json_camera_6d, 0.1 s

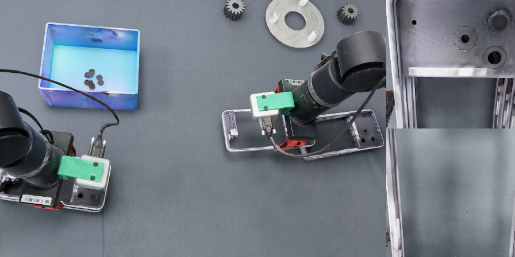R 158 -5 721, -34 36 87, -10 -93 35, 80. L -211 81 629, 2 35 94, -12 93 -34, 80. Camera 696, 17 -33 -93
{"right": {"position": [0.158, -0.005, 0.721], "rotation": [-0.935, -0.036, -0.353, -0.096, -0.932, 0.349], "gripper": 0.080}, "left": {"position": [-0.211, 0.081, 0.629], "rotation": [0.993, 0.107, -0.058, -0.121, 0.931, -0.344], "gripper": 0.080}}

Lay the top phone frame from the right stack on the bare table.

{"right": {"position": [0.087, -0.018, 0.706], "rotation": [-0.931, -0.044, -0.361, -0.084, -0.940, 0.330], "gripper": 0.068}, "left": {"position": [-0.213, 0.083, 0.632], "rotation": [0.994, 0.099, -0.050, -0.110, 0.932, -0.345], "gripper": 0.071}}
